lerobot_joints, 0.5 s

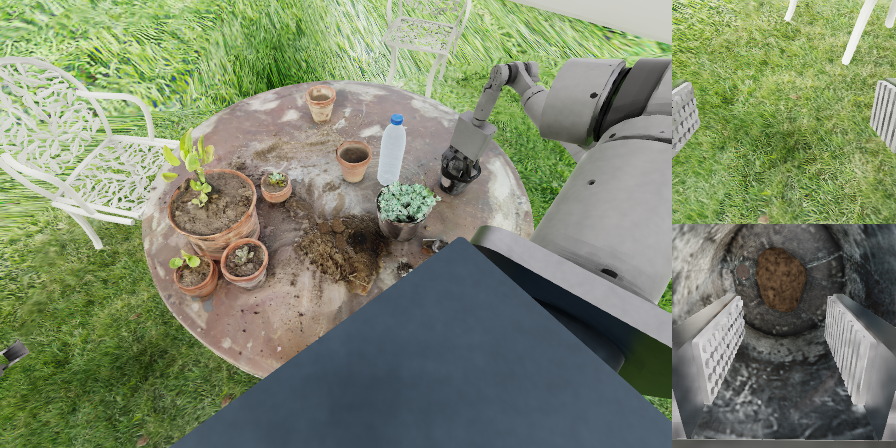R joints -105 54 126 -74 55 92 65, 386 -752 55, 0 0 -100, -100 0 0, 43. L joints 75 104 -95 -78 10 43 -19, 602 450 41, 73 2 -68, 2 -100 -1, 81. Torso joints 154. Base. Head -36 54. Camera 47 -36 777, 46 -35 -82, -59 -81 1
{"right_j1.pos": -105.3, "right_j2.pos": 54.0, "right_j3.pos": 125.7, "right_j4.pos": -73.7, "right_j5.pos": 55.3, "right_j6.pos": 92.2, "right_j7.pos": 64.8, "right_grip.pos": 53, "left_j1.pos": 74.6, "left_j2.pos": 103.7, "left_j3.pos": -95.1, "left_j4.pos": -78.1, "left_j5.pos": 10.3, "left_j6.pos": 43.2, "left_j7.pos": -18.9, "left_grip.pos": 100, "t1.pos": 154.0, "forward.pos": 0.0, "left.pos": 0.0, "turn_left.pos": 0.0, "pan.pos": -35.5, "tilt.pos": 54.4}

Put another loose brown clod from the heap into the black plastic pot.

{"right_j1.pos": -106.7, "right_j2.pos": 52.2, "right_j3.pos": 128.3, "right_j4.pos": -77.6, "right_j5.pos": 57.1, "right_j6.pos": 96.2, "right_j7.pos": 66.9, "right_grip.pos": 55, "left_j1.pos": 74.6, "left_j2.pos": 103.7, "left_j3.pos": -95.1, "left_j4.pos": -78.1, "left_j5.pos": 10.3, "left_j6.pos": 43.2, "left_j7.pos": -18.9, "left_grip.pos": 100, "t1.pos": 154.0, "forward.pos": 0.0, "left.pos": 0.0, "turn_left.pos": 0.0, "pan.pos": -35.5, "tilt.pos": 54.3}
